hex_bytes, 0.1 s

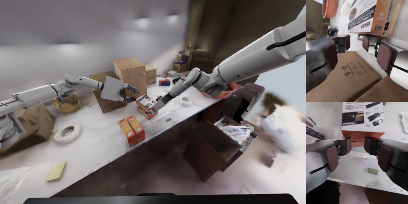R -1 537 582, -34 82 46, 74 -7 67, 45. L -146 503 728, 72 56 41, -34 80 -50, 45. Base. Camera 639, -1 62 79, 100 2 0

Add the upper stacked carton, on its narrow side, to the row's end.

8057CF7E183B7FA8258D98168067C07F28037F0911800800800
